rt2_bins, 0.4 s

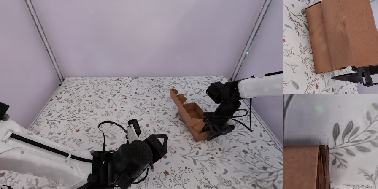R 289 -253 33, -9 26 -96, -96 -28 2, 34. L 195 -45 139, 75 -59 -30, -4 -49 87, 39. Camera -91 8 578, 77 2 -64, 2 -100 -2

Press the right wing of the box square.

0 126 131 128 133 131 129 163 128 128 128 128 128 128 151
